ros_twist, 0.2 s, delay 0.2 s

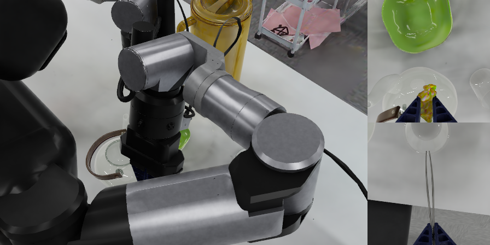R 201 -118 198, -20 -5 -98, 26 -97 0, 5. L 346 53 134, -11 -19 -97, 4 -98 19, 15. Camera -49 -486 946, 43 46 -78, 73 -68 0

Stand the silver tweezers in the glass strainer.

right_twist: {linear: {x: 0.000, y: 0.000, z: 0.000}, angular: {x: 0.00, y: 0.00, z: 0.00}}
right_gripper: {position: 0.000}
left_twist: {linear: {x: -0.097, y: 0.005, z: 0.052}, angular: {x: -0.44, y: -0.27, z: -0.92}}
left_gripper: {position: 0.013}
